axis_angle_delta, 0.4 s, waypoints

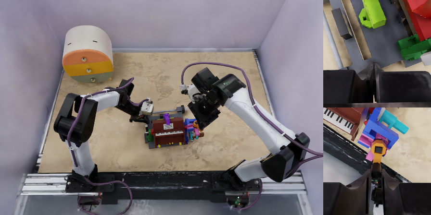R 182 -150 210, 7 21 -97, 61 -78 -13, 16. L 279 71 40, -20 -79 -58, -97 22 3, 0. Camera -162 13 966, 49 -1 -87, -1 -100 0

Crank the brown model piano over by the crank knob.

right position: 0.0 2.2 0.1; rotation: 0.72 -0.59 -0.37 2.5; gripper: 0.0
left position: -0.6 1.6 -2.5; rotation: 0.95 0.27 0.17 6.0
